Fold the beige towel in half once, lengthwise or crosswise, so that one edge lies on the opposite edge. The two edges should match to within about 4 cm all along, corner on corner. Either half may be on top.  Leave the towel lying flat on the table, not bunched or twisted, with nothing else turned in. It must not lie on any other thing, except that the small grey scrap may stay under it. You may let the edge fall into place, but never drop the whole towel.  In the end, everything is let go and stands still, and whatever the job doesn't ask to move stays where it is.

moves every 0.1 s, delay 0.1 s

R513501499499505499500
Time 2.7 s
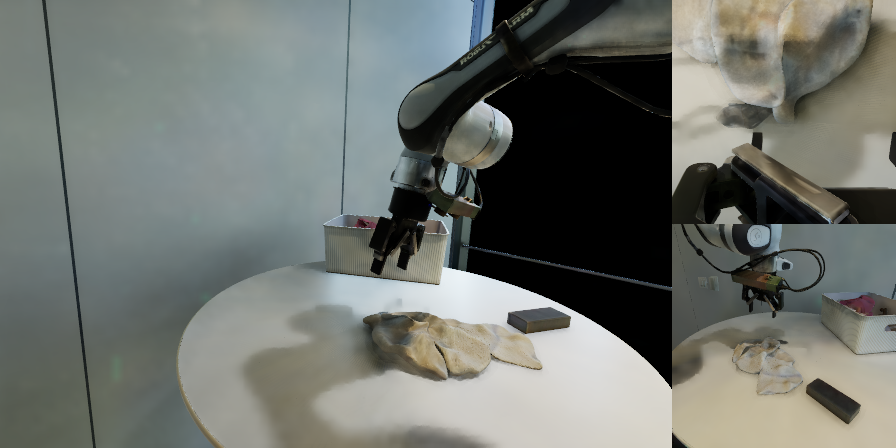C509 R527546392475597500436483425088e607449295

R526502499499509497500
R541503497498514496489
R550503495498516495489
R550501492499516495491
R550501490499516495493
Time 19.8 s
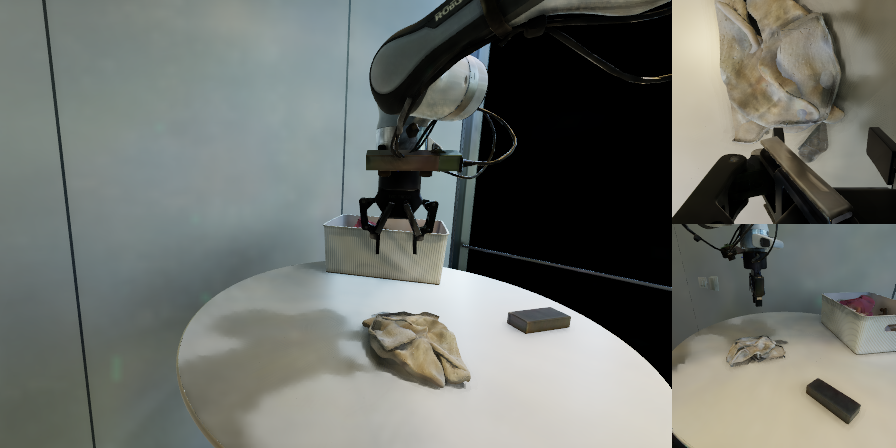C509 R530534388500600500401500511062e598449291

hold
hold
hold
hold
hold
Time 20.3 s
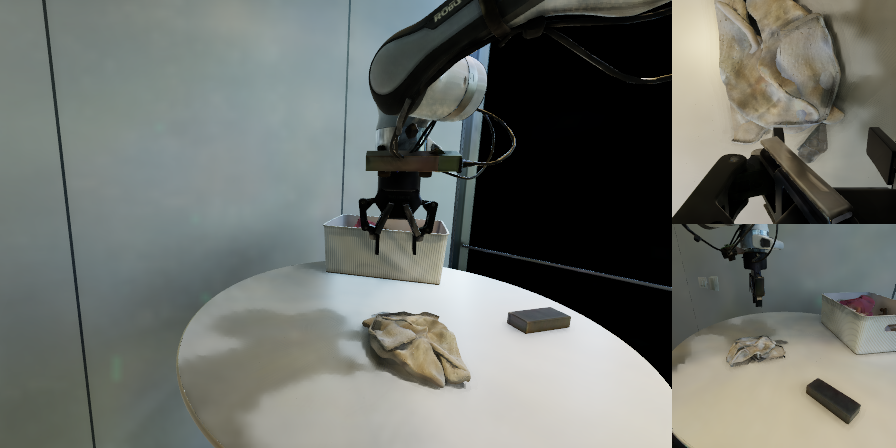C509 R530534387500600499401500511062e598449291

hold
hold
hold
hold
hold
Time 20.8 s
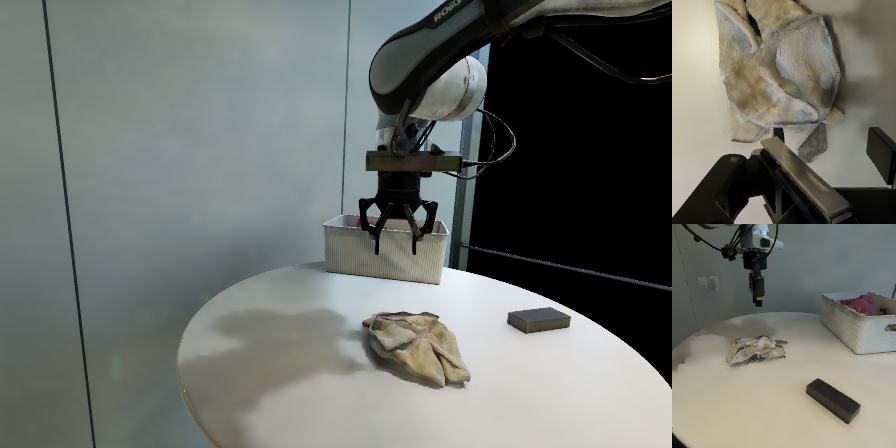C509 R530534387500600499401500511062e598449291

hold
hold
hold
hold
hold
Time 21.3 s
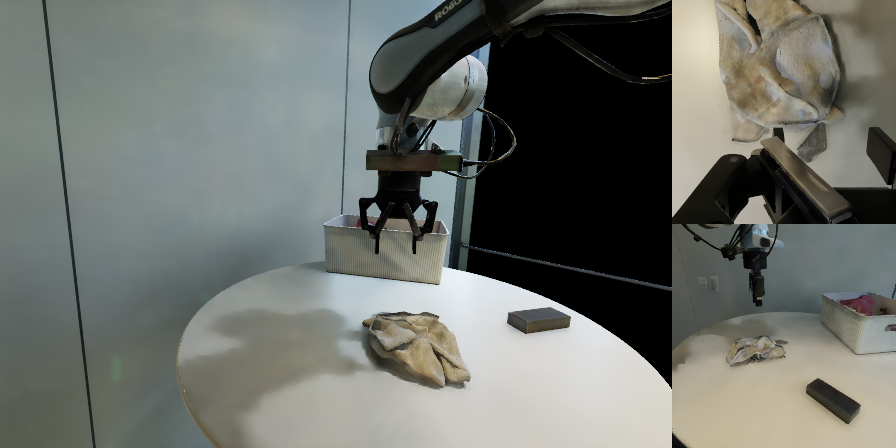C509 R530534387500600500401500511062e598449291

done
